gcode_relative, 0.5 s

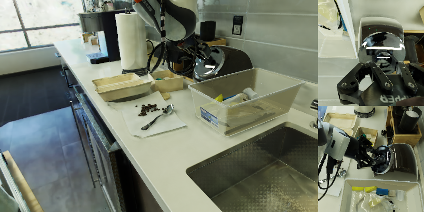R 754 4 170, 74 -16 -66, 22 98 0, 43. Camera 79 -440 377, 61 65 -45, 70 -71 -6

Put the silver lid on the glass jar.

G91 G1 X-5.7 Y-1.4 Z3.9 A0.0 B0.0 C-0.1 S76.0
